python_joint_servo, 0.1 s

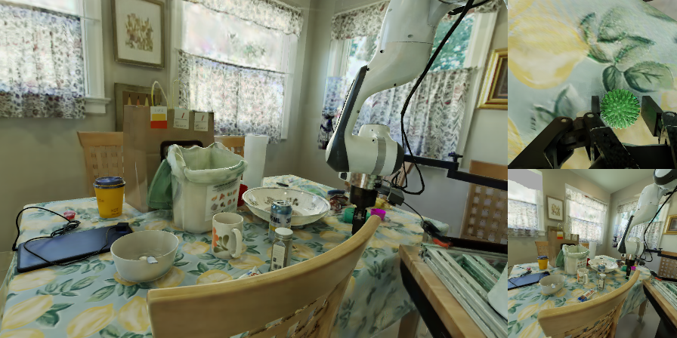R joints -39 27 -11 -147 43 172 -76, 217 -349 27, 0 0 -100, 26 97 0, 45. Camera 424 453 384, 15 -97 -21, -98 -17 7
arm.servo_j([-0.680, 0.474, -0.187, -2.557, 0.755, 2.994, -1.334])
arm.gripper.move(0.045)

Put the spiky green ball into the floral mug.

arm.servo_j([-0.676, 0.476, -0.190, -2.557, 0.753, 2.994, -1.330])
arm.gripper.move(0.004)
